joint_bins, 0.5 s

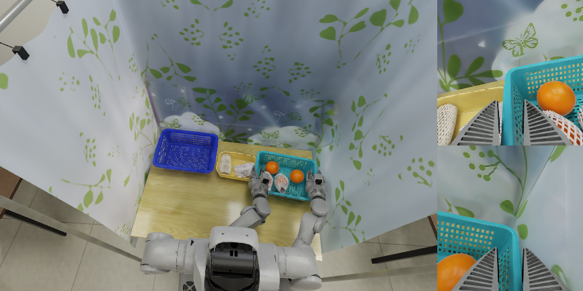R joints -67 4 29 -126 -23 -40 31, 525 -486 110, 85 -22 -47, -12 -96 24, 39. L joints 51 -14 53 -95 -5 42 52, 524 -163 107, 89 -4 -46, -15 -97 -20, 39. Camera -88 44 1333, 52 2 -85, 6 -100 2

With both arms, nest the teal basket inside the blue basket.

129 129 128 139 129 140 123 84 138 127 125 128 141 123 120 86
